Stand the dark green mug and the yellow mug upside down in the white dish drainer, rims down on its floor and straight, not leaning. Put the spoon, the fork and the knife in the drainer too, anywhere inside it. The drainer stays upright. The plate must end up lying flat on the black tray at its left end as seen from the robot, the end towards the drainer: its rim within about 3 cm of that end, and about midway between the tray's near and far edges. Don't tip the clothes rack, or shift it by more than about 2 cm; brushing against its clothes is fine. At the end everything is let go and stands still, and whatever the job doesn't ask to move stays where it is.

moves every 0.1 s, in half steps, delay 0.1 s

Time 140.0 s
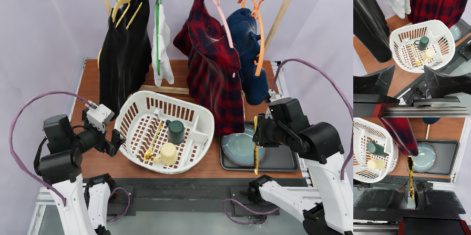C561 R569670325488582555599510507014 L450667329551546573582501442087

R435482518511518508490
R432482523511518508490
R451482522513518510490
R447480526513516513490
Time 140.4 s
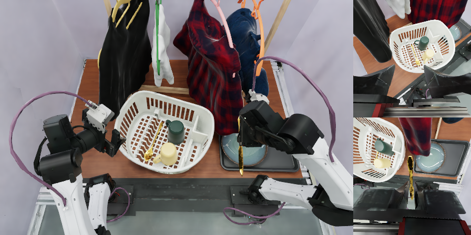C561 R556671325488583554599509508014 L450667329551546573582501442087

R441478529513516515490
R428476530514512517490
R439476528513508515490
R437482530513510515490
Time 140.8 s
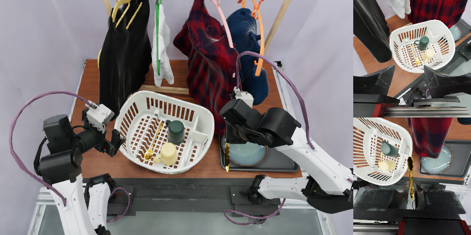C561 R545672329488584553599510506014 L450667329551546573582501442087

R435480532513512515490
R421482535511510517490
R437480530510510515490
R437484533510512515490
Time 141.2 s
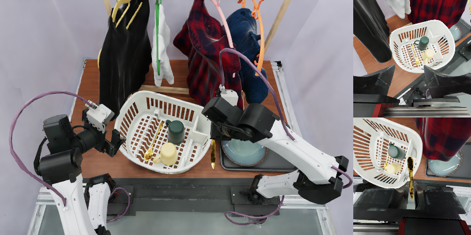C561 R534675332487584553599512504014 L450667329551546573582501442087

R435482532510512518490
R423484536510512518490
R437484530510512515490
R437486533509514517490
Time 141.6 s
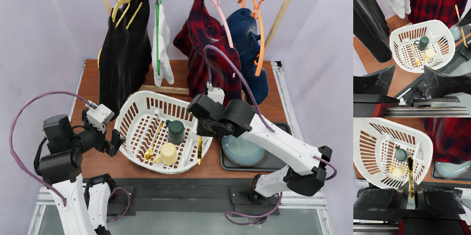C561 R523677336487584553599515501014 L450667329551546573582501442087

R435486535509516520490
R424486540510518521490
R437484533510516518490
R437490533507516518490
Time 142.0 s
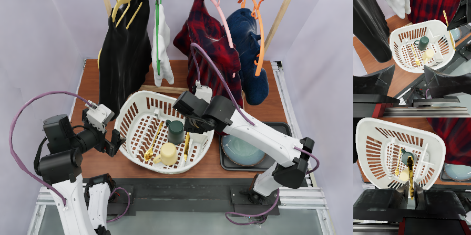C561 R513681341486584552598519496014 L450667329551546573582501442087

R437490536507518518490
R427492540507520521490
R438490535507518518490
R442500533507518515490
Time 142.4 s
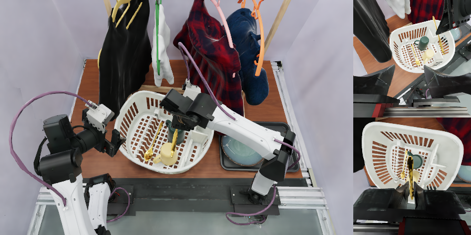C561 R503686346486584552597522490014 L450667329551546573582501442087

R444504532509518514490
R435510535511520514490
R448502530511518511490
R452512529513518510490
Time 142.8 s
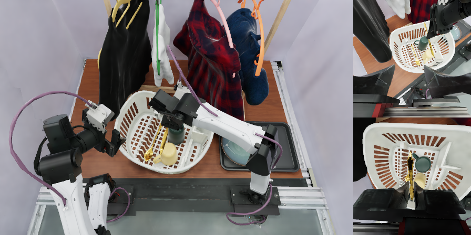C561 R494693350488585552596524483014 L450667329551546573582501442087

R458516529514520508490
R457524533517522508490
R462514527516518507490
R464522526511516503490
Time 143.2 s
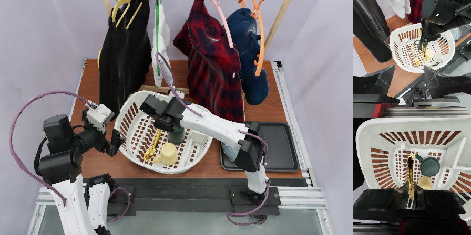C561 R488702353492585553595523477014 L450667329551546573582501442087

R466524526509516503490
R464532529506516503490
R478520520504514501490
R485528513491508497490
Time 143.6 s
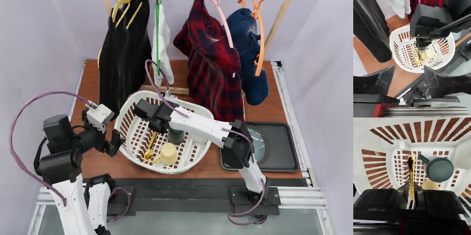C561 R483713355497585552594520472014 L450667329551546573582501442087

R489530506480504497490
R492516503480502500490
R503530494474500495490
R513534493474500489490
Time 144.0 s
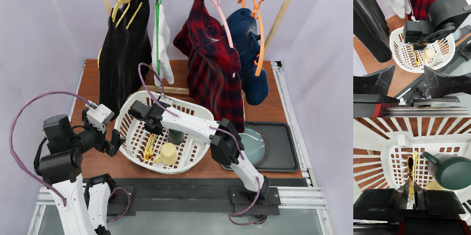C561 R479721356499589545594516470014 L450667329551546573582501442087

R508530491477498489490
R508518491482498490490
R514512489486496489490
R513502490491498489490
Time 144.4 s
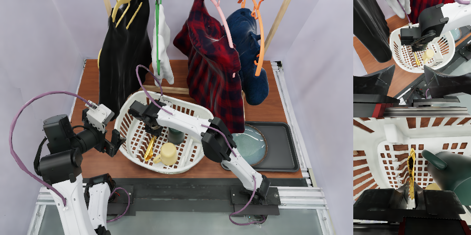C561 R479730356504594535594508468014 L450667329551546573582501442087

R511496494496498490490
R511496497497498492490
R514498497498498490490
R514502497497498489490
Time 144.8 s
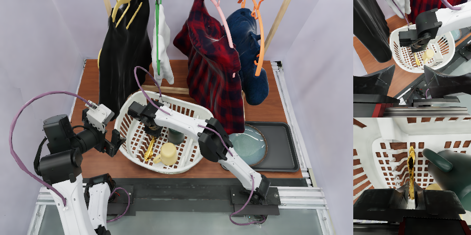C561 R478733355506594532595505468014 L450667329551546573582501442087

R514506497498498487490
R517510497498498487490
R517506497498500487490
R517498497501500490490
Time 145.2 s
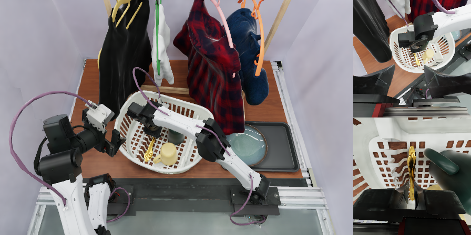C561 R478735355508595531595503468014 L450667329551546573582501442087

R516490498501498493490
R517488497501500493490
R518488498501500493490
R517486497501498493490
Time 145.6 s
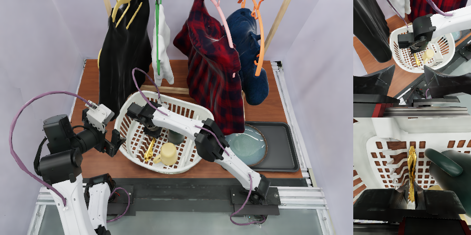C561 R478736355508595530595502468014 L450667329551546573582501442087

R516488498501500493490
R516488498501500493490
R514488500503500494490
R507488504
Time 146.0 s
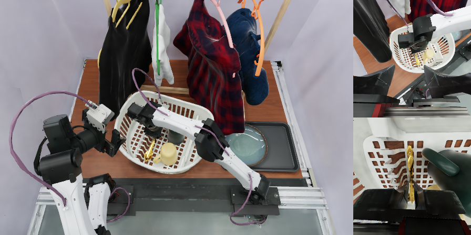C561 R479736355511595529595499468014 L450667329551546573582501442087

R501488507
R500488506
R500488506
R497488506
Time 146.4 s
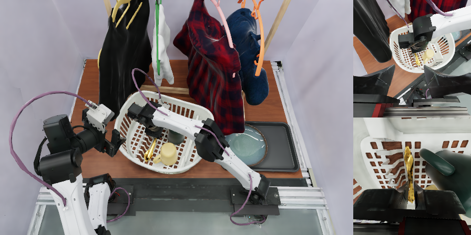C561 R480736355512595530595498468014 L450667329551546573582501442087

R497488506
R496490504
R496490504
R494490503
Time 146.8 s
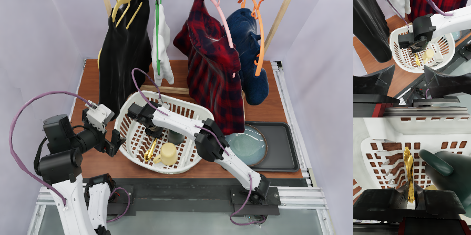C561 R481736355512595530595498468014 L450667329551546573582501442087

R496492501
R496492501
R496492501
R494494500
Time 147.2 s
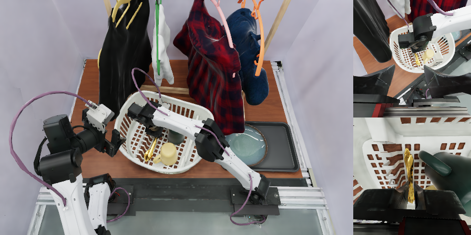C561 R481736356513594531595498468014 L450667329551546573582501442087

R494496497
R494496497
R494496497
R494498497
R496500496
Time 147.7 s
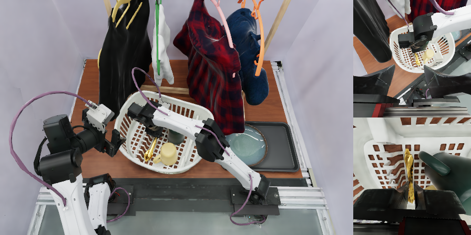C561 R481735356513594532595498468014 L450667329551546573582501442087

R497502497
R499502496
R499502496
R499502496
R499502496
R500502497
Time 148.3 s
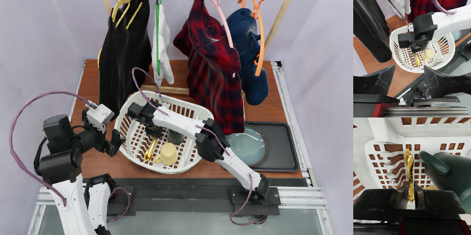C561 R481735356512594532595498468014 L450667329551546573582501442087

hold
hold
hold
R501502499499500499514
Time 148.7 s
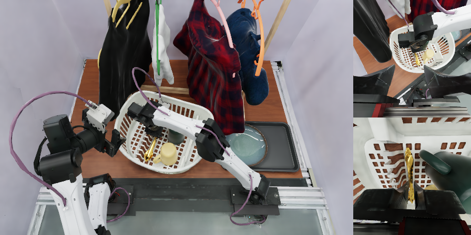C561 R480735355512594531595499468014 L450667329551546573582501442087

R501502499499500499508
R501502499499500499507
hold
hold
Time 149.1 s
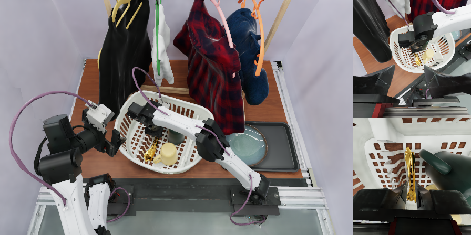C561 R480735355511594531595499468023 L450667329551546573582501442087

hold
hold
R500468500504500510500
R503436500507500518500
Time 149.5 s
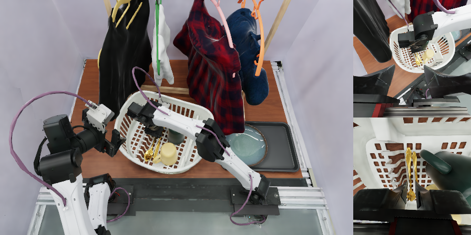C561 R480734355511594531595500469022 L450667329551546573582501442087

R504406501520502522500
R499384507533502527500
R499390513544504524500
R507408515552506515500
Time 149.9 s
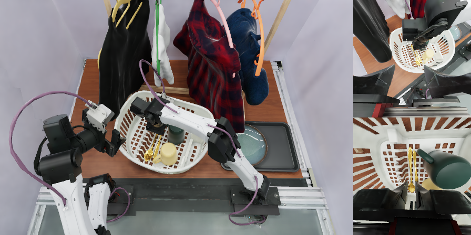C561 R482719355501592538594512469022 L450667329551546573582501442087

R523418500550498504500
R538414487547490498500
R559408477540480491500
R573400471534470486500
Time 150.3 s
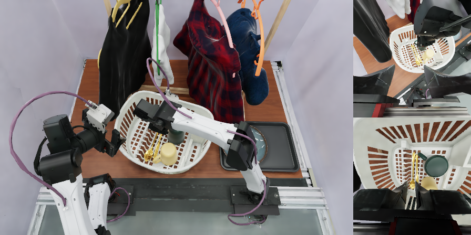C561 R485704352494583555595522477022 L450667329551546573582501442087

R582400465531464480508
R584412460527460473508
R590430454526458464517
R594442452525458460511
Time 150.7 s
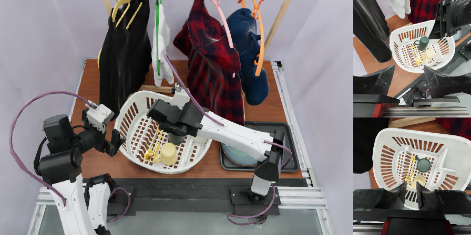C561 R496683345484575564597523497031 L450667329551546573582501442087

R597448452525458457519
R599446454528458457513
R569472472521472464509
R542500491515484470500
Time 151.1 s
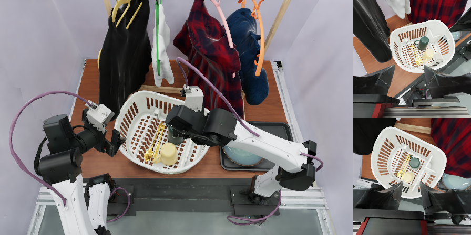C561 R510669335477569568597512521051 L450667329551546573582501442087

R514526508508496474500
R499538513504500479500
R494538511504502482500
R493536513504502484500
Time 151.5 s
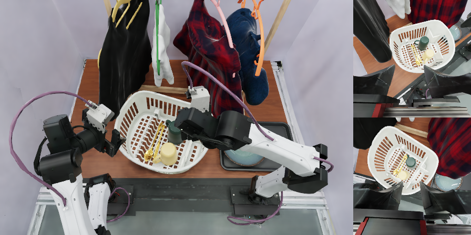C561 R514666334476568570596506526052 L450667329551546573582501442087

R493530510503502489500
R493518507503502494500
R493500504
R494494503
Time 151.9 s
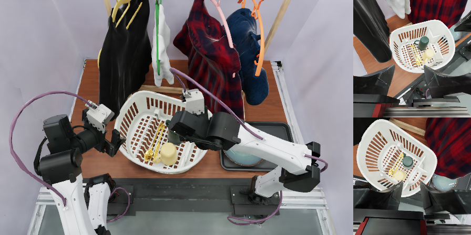C561 R514672335483569570597498526052 L450667329551546573582501442087

R496494501
R497496500
hold
hold
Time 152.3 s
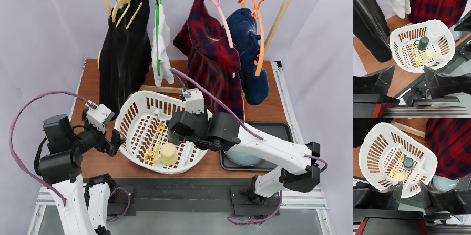C561 R513671335482568571597499525052 L450667329551546573582501442087

hold
hold
hold
hold
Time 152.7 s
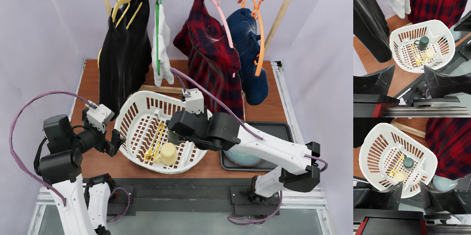C561 R513671335482568571597499525052 L450667329551546573582501442087

hold
hold
hold
hold
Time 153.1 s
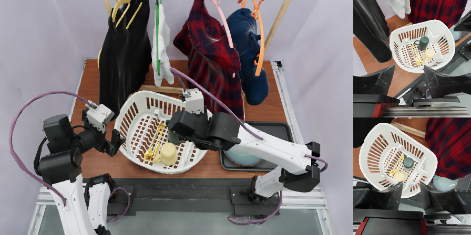C561 R513671335482568571597499525052 L450667329551546573582501442087

hold
hold
hold
hold
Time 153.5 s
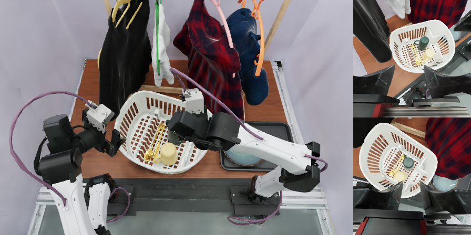C561 R513671335482568571597499525052 L450667329551546573582501442087

done
